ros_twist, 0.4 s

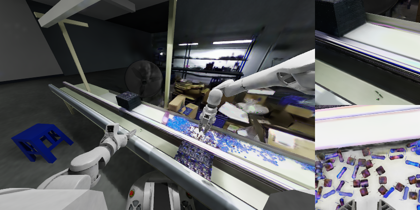R 394 -340 162, 1 0 -100, 63 77 0, 22. L 311 239 256, 89 0 -46, 0 -100 0, 118. Base. Camera -116 26 709, 86 0 -51, 0 -100 0

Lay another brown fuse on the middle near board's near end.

right_twist: {linear: {x: -0.005, y: -0.001, z: -0.006}, angular: {x: 0.00, y: 0.01, z: 0.00}}
right_gripper: {position: 0.024}
left_twist: {linear: {x: 0.000, y: 0.000, z: 0.000}, angular: {x: 0.00, y: 0.00, z: 0.00}}
left_gripper: {position: 0.119}
cmd_vel: {linear: {x: 0.000, y: 0.000}, angular: {z: 0.000}}
